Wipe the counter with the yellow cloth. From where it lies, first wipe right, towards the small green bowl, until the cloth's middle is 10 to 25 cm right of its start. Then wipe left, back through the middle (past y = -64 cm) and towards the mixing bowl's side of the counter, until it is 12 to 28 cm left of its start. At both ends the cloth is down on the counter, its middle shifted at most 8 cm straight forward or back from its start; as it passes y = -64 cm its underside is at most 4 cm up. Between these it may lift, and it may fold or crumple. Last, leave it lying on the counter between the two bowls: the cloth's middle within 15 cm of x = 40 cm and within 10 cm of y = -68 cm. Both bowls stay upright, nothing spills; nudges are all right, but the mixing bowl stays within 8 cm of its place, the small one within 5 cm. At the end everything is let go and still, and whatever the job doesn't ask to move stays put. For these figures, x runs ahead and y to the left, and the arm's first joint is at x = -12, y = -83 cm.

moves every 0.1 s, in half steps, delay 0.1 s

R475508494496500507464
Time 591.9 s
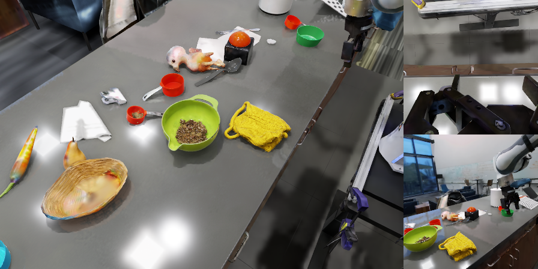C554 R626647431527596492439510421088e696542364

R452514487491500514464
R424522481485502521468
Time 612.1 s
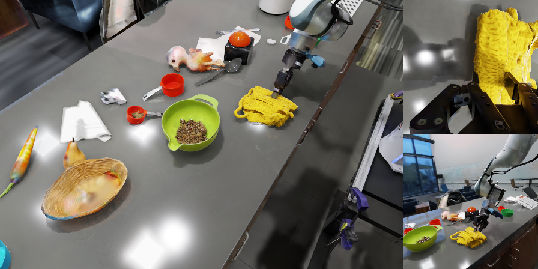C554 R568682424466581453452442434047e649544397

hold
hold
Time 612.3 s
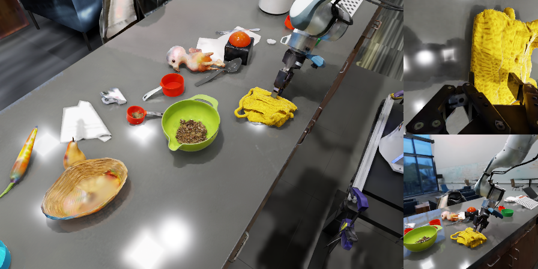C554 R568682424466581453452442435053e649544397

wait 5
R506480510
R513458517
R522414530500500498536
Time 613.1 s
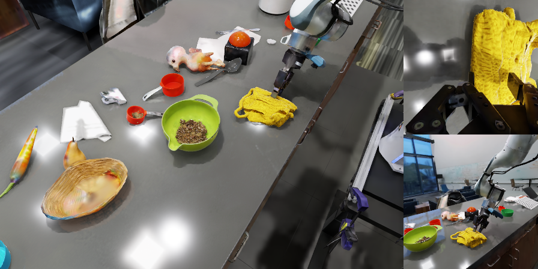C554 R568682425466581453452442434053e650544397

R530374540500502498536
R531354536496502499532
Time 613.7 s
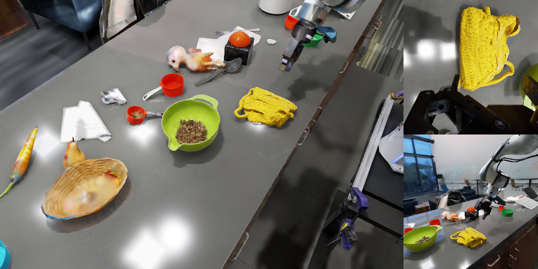C554 R571659432464582455454442433088e665539391

R515496495495502493500
R515500495496500491500
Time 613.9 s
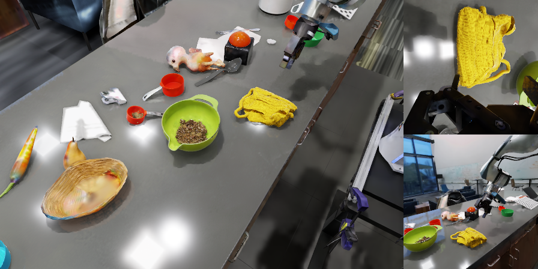C554 R571658432463581455454442433088e666539390

R515500497496500491500
R513498499495502493500
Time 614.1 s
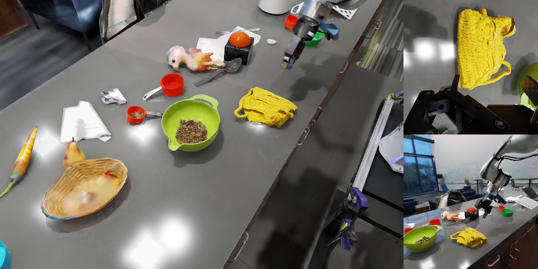C554 R572658432464582454453442433088e666539390

R506496501
R502494502
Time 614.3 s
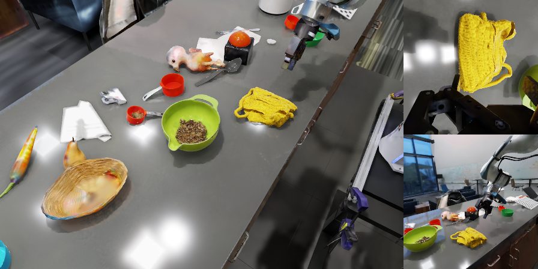C554 R573658431466582454452442434088e666539390

R499494504
R497494503
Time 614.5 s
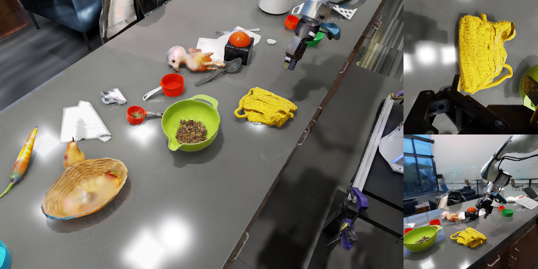C554 R573658431466582453451442435088e666539390

R498496502
hold
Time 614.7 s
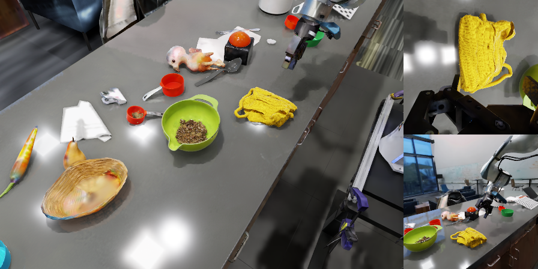C554 R573658432466582453451442435088e666539390

hold
hold
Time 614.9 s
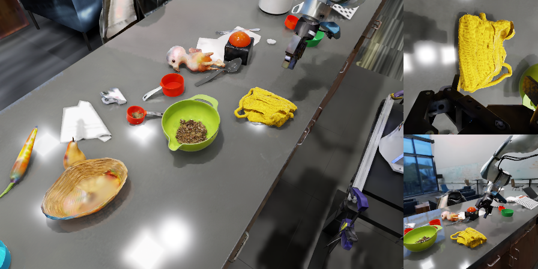C554 R573658432466582453451442435088e666539390

hold
hold
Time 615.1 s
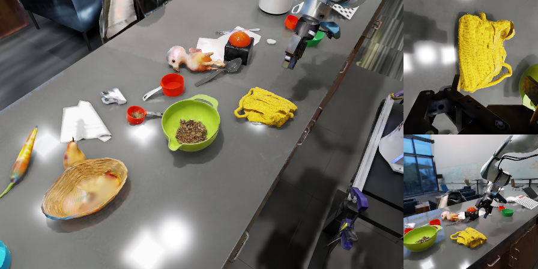C554 R573658432466582453451442435088e666539390

hold
hold
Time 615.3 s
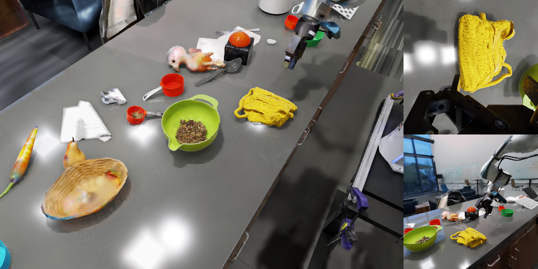C554 R573658432466582453451442435088e666539390

hold
hold
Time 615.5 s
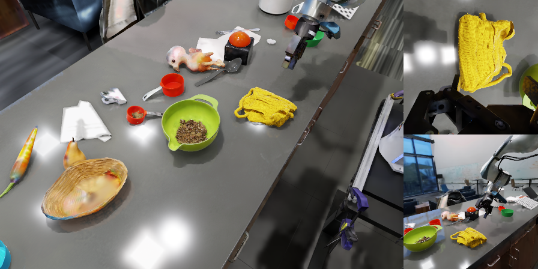C554 R573658432466582453451442435088e666539390

hold
hold
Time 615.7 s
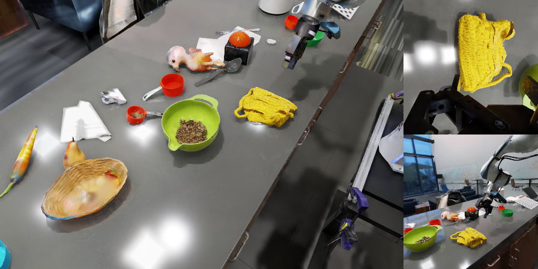C554 R573658432466582453451442435088e666539390

hold
hold
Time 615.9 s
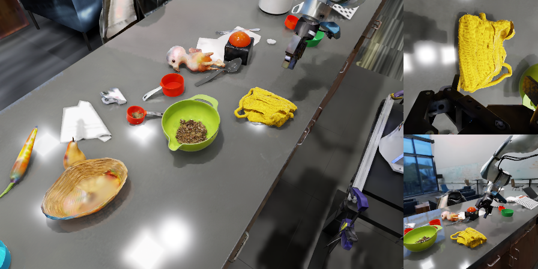C554 R573658432466582453451442435088e666539390

done
